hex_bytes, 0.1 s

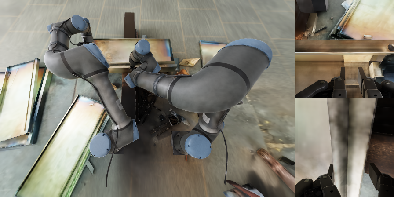R -139 657 522, -38 87 30, 5 34 -94, 55. L -454 685 536, 2 70 -72, -100 -2 -5, 21. Camera 948, 1 94 33, 100 -1 0

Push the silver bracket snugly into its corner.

8008008007FB80E7FB7337F47FF84E800800800C30
